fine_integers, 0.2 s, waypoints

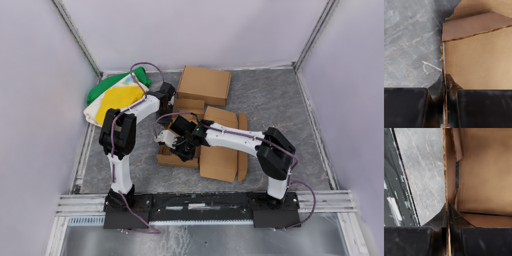R 165 69 105, -8 51 -86, 98 -13 -17, 1. L 375 159 37, 25 -2 -97, -12 -99 -1, 2. Camera -163 -2 982, 48 3 -88, -1 -100 -4
16507,6910,10457,-20393,-16964,-3692,118,37511,15906,3708,31110,-1884,3938,175

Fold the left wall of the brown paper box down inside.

16821,6904,10135,-19943,-16602,-2655,0,37696,15722,3688,31038,-1690,3897,0
